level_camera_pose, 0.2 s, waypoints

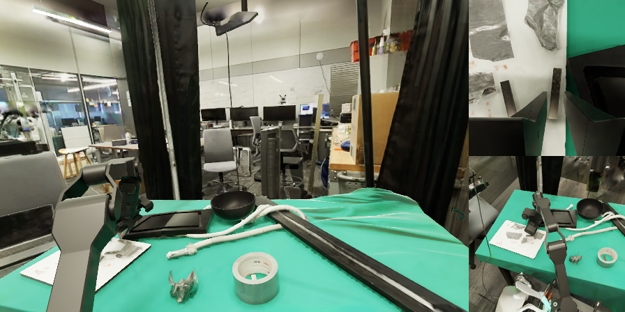R -373 366 602, -35 92 18, 34 -5 94, 16. Camera 397, -1 21 98, 100 5 0
R407591400465592518534495594016

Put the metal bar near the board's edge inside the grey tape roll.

R407593401468593518538495593015
